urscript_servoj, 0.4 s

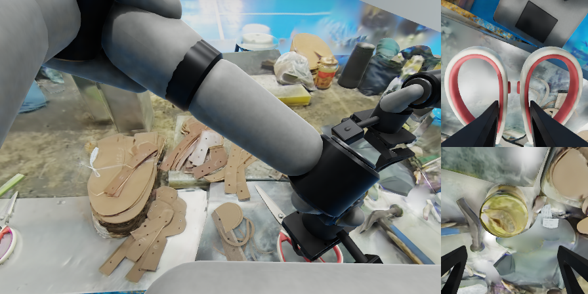R joints -81 75 -83 -114 -1 11 -68, 416 -269 174, 0 0 -100, 95 30 0, 89. L joints -94 13 -97 -130 12 44 -51, 224 -98 130, -2 0 -100, -49 87 1, 30. Torso joints 548. Base. Camera 66 60 542, 71 0 -71, 1 -100 1
servoj([-1.4174, 1.3163, -1.4544, -1.9810, -0.0171, 0.1868, -1.1901]) # right
rq_move(2) # right
servoj([-1.6326, 0.2237, -1.6905, -2.2768, 0.2042, 0.7670, -0.8929]) # left
rq_move(169) # left
set_torso([0.548])
set_base([0.000, 0.000, 0.0000])

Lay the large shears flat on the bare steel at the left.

servoj([-1.7925, 0.6821, -1.9080, -2.3926, -0.0135, 0.3598, -0.8987]) # left
rq_move(255) # left
set_base([0.000, 0.000, 0.0002])
